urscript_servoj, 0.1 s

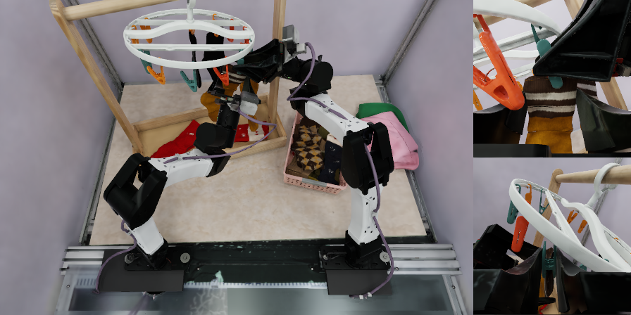R joints 23 117 97 72 -59 32, 409 35 428, -4 91 41, 97 -6 23, 19. L joints -42 99 57 78 -20 44, 416 47 380, 80 -25 55, 0 -91 -42, 70. Camera -158 16 955, 48 4 -88, 0 -100 -4
servoj([0.4049, 2.0458, 1.6924, 1.2580, -1.0371, 0.5534]) # right
rq_move(199) # right
servoj([-0.7346, 1.7243, 0.9897, 1.3672, -0.3442, 0.7714]) # left
rq_move(49) # left

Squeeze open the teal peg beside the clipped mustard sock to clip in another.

servoj([0.4049, 2.0457, 1.6924, 1.2584, -1.0372, 0.5555]) # right
rq_move(255) # right
servoj([-0.7377, 1.7148, 0.9918, 1.3632, -0.3456, 0.7714]) # left
rq_move(78) # left
